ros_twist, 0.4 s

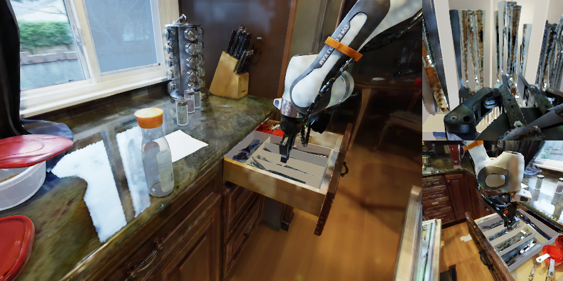R 454 -36 -88, 0 0 -100, -18 98 0, 21. Camera 201 606 326, 61 -63 -47, -72 -69 0

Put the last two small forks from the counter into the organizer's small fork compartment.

twist: {linear: {x: 0.001, y: 0.001, z: 0.170}, angular: {x: 0.01, y: 0.01, z: 0.01}}
gripper: {position: 0.073}
